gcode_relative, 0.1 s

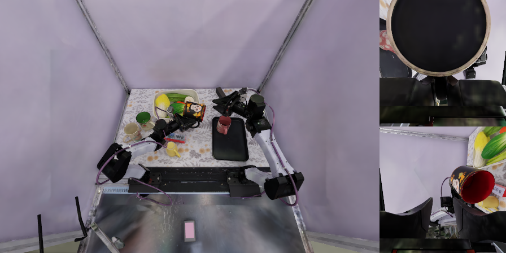R 295 -111 388, 64 76 -11, 3 -17 -99, 46. L 266 1 270, 55 -83 7, -12 0 99, 15. Camera -181 11 972, 51 1 -86, 1 -100 -1

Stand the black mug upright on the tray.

T1 G91 G1 X-0.6 Y2.9 Z0.3 A0.0 B0.0 C0.4 S46.4
T2 G91 G1 X-0.3 Y0.1 Z0.5 A-0.8 B0.4 C-0.2 S0.0
